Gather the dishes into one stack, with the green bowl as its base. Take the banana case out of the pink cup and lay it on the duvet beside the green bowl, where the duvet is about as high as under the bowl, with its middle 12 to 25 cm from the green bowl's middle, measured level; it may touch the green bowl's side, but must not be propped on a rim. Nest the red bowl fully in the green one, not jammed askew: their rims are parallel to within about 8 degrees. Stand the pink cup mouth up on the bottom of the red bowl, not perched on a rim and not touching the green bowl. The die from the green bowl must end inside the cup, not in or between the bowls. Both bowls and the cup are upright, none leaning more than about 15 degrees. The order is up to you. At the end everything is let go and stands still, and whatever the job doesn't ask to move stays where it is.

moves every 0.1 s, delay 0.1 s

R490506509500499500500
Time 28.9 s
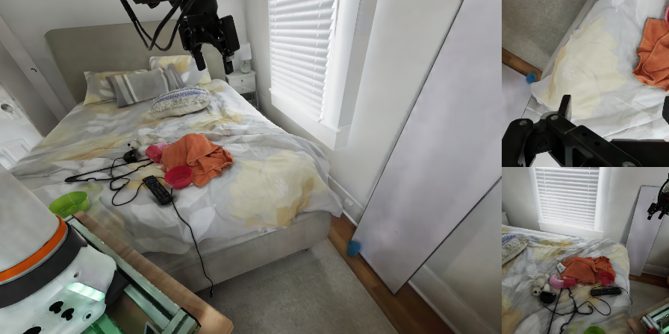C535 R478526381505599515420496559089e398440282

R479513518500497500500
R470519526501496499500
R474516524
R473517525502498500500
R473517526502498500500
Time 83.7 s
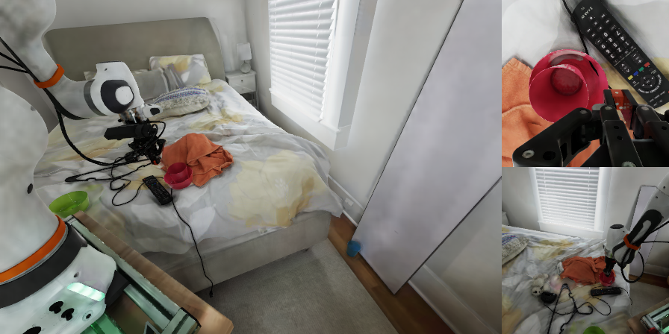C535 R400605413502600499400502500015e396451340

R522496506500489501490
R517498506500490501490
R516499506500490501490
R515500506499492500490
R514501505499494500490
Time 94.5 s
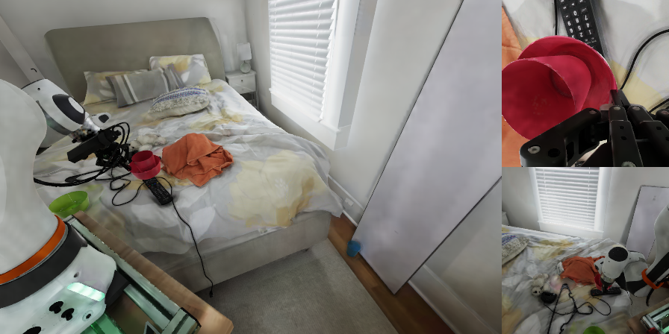C535 R372607407524595518413529459002e366455328

R462489472497494500498
R462489472497493500498
R461489472497493500498
R462490473497493500498
R460490473497494500498
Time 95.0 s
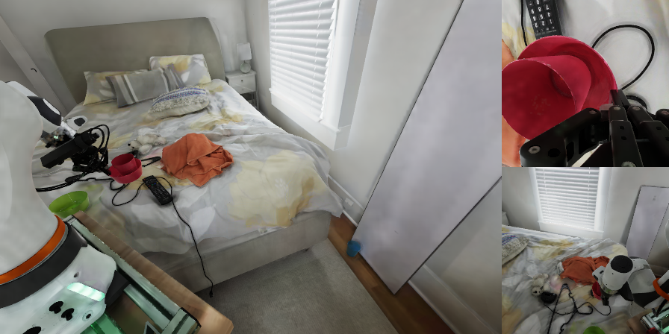C535 R356606400521596520418528451002e364454322

R458490474497493499498
R459490476498494499498
R458490476498493499498
R459490476498493499498
R462491478498494499498
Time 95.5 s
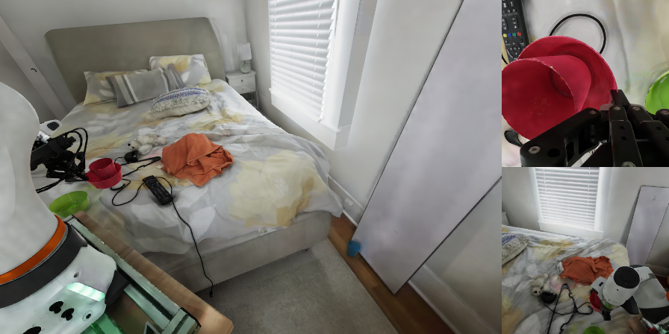C535 R339605392518596520422526443002e362453317

R462492478498494498498
R461493478498493498498
R466494481498494498498
R466496481499494498498
R469498483499495498498
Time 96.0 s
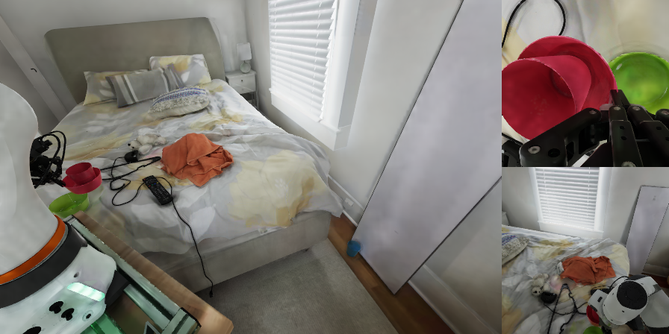C535 R323605385515597520428524435002e360454314

R472500485499496497498
R481501489499497497498
R484502491500498497498
R487502492500499497498
R488502492499499497498
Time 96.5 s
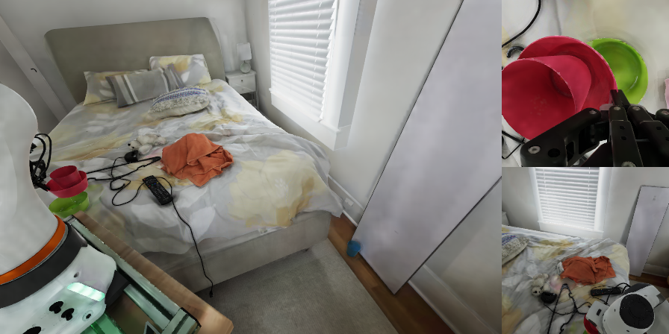C535 R313605381513597521432524430002e358455313

R489501492499499497498
R490501492
R491501493499500497498
R492501493
R493501493499500497498
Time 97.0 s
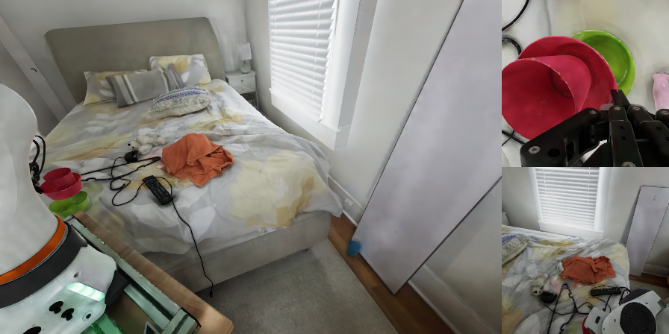C535 R309605379512597521434524428002e356456313

R494501493
R497500494
R499500495
R501499496
R502499496
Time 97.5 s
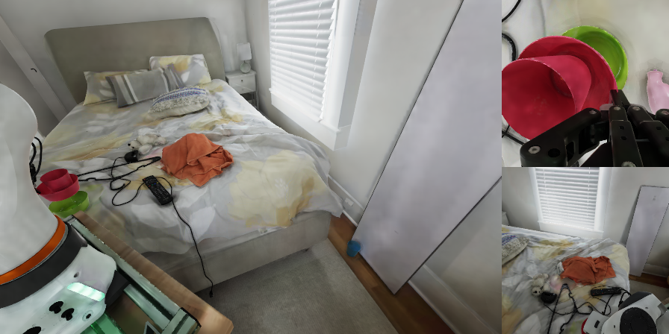C535 R306606378512597521435524428002e355457312

R502499496
R502499496
R501499496
R500499498
hold
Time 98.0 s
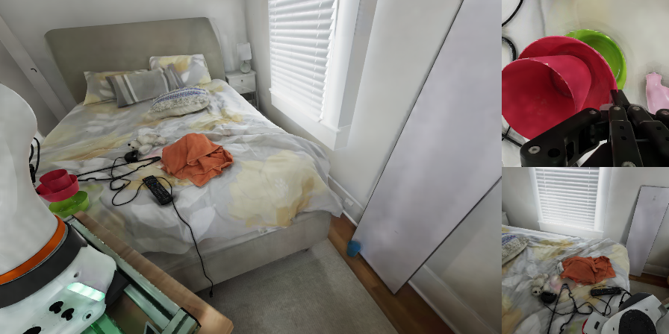C535 R307606377514597520435524428002e355457312

hold
R502499502
R502500502
hold
hold
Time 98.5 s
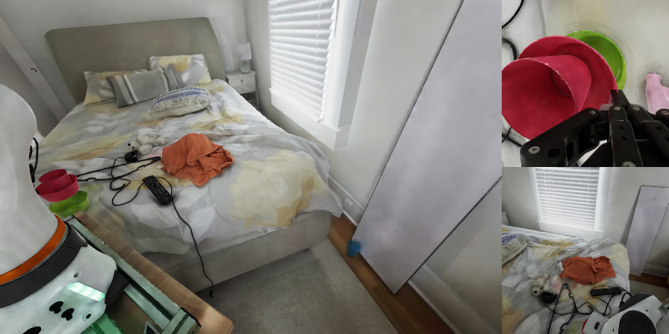C535 R307606377515597520435525428002e355457312

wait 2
R499509499499499500498
R499518498498499500498
R497526497497499499498
R495530498496498500498
R493531500496498500498
R493529502496497501498
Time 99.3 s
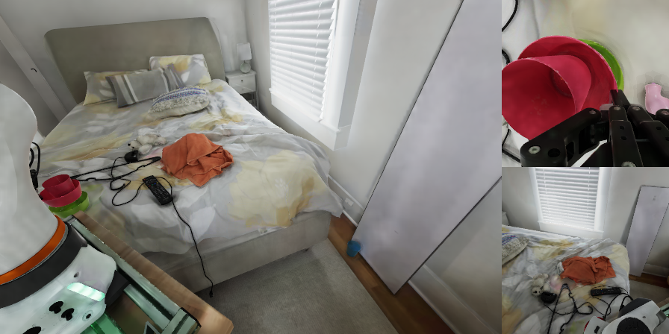C535 R308611375518597518434525429002e351460313

R493526503497497502498
R492524503498497502498
R492522503498497503498
R492521502499497503498
R493515502499497503498
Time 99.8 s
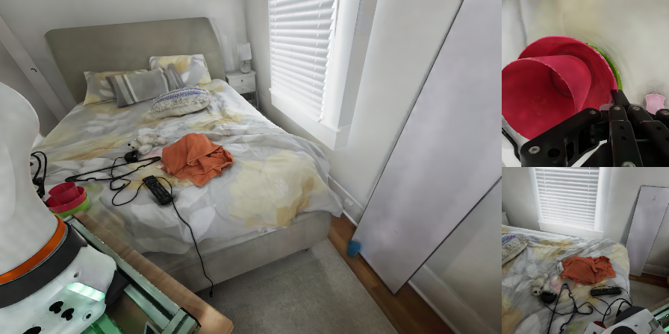C535 R307620375519597516435524428002e346465315

R494510502499497503498
R494506502499497503498
R494503502498497503498
R494502502498498503514
R494502501498498503512
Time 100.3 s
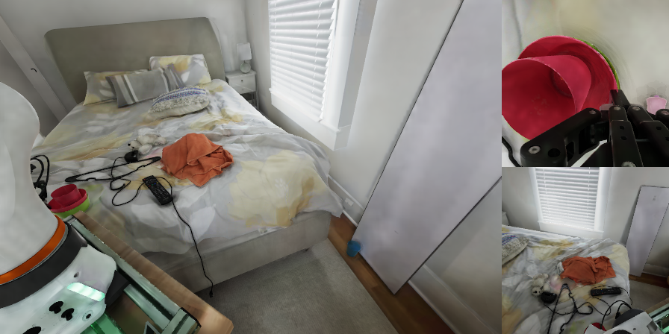C535 R307622376519597516435525428002e345468316

R496502502499498503511
R498501501
hold
R500501498
R501501497
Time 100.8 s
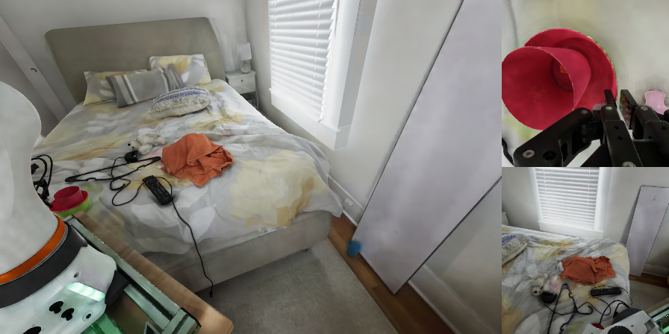C535 R305623377516598515436522427014e345468318

R501501498
R502500499
R502500499
R502500499
R500489498
R497478496
R495465495
R495454494499500500500
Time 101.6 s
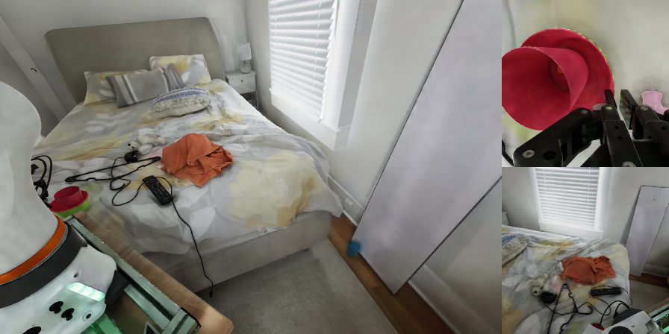C535 R304622376515598515436521426014e346467318

R498441496495500503535
R502432499491500506535
R505424503487500510540
R506420505484500513540
R508439501487500510540
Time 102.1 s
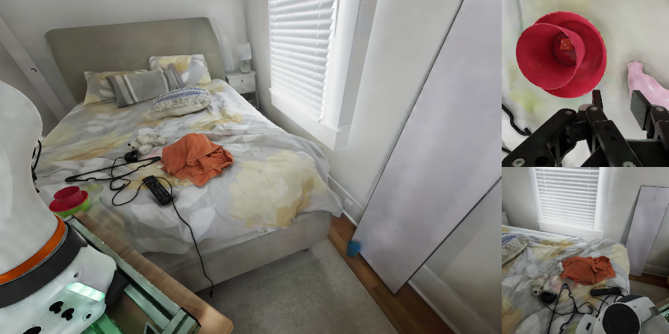C535 R300604378507599509434511425040e356457317

R508460496492499505540
R507481489495499501534
R504494485497499499524
R503499487497499498515
R503498491498500499505
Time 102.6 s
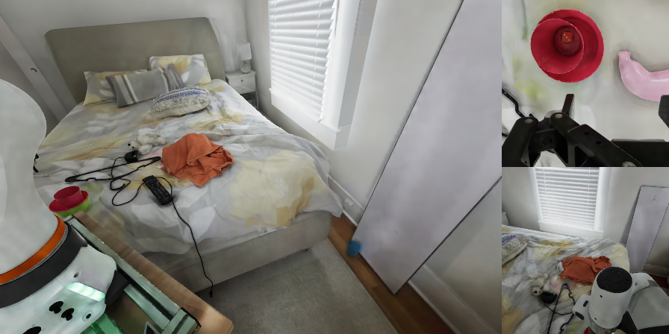C535 R301592379499600502434501425086e368450319

R503496495
R503495498
R502495499
R502496499
R501498500
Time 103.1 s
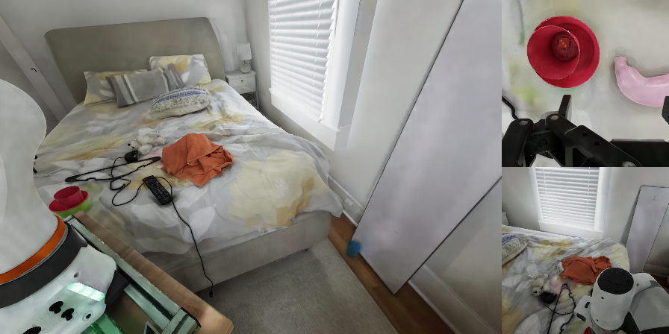C535 R302592377500600500435500424089e368450318

hold
hold
hold
hold
hold
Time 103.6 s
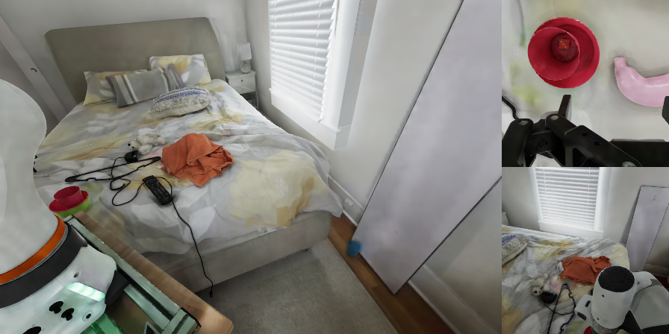C535 R302591377500600500434500425089e369449318

hold
hold
hold
hold
hold
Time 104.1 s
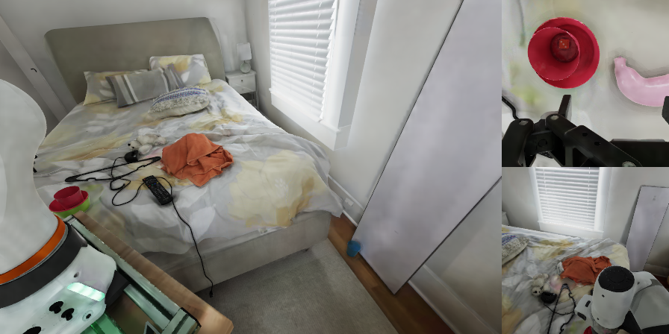C535 R302591377500600500434500425089e369449318

hold
hold
hold
hold
hold
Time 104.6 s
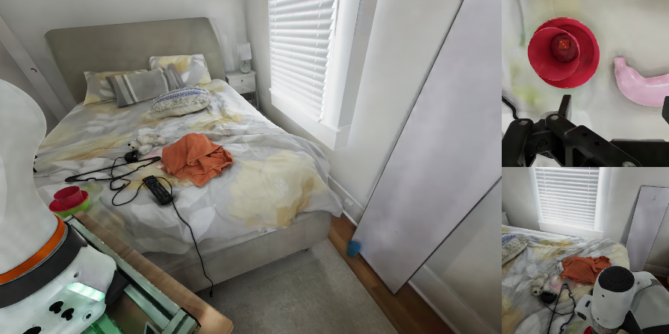C535 R302591377500600500434500425089e369449318

done
